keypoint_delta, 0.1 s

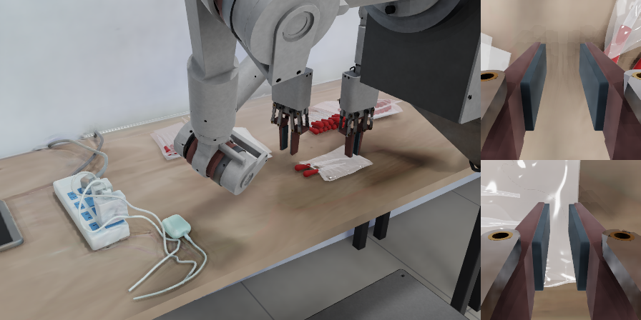R 259 540 970, -1 100 -1, 86 1 51, 12. L 109 521 957, 2 100 5, 73 2 -69, 22. Camera 569, 0 50 86, 100 1 0

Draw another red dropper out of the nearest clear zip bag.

R500500500496500498504500502 L518493461505499491513500510
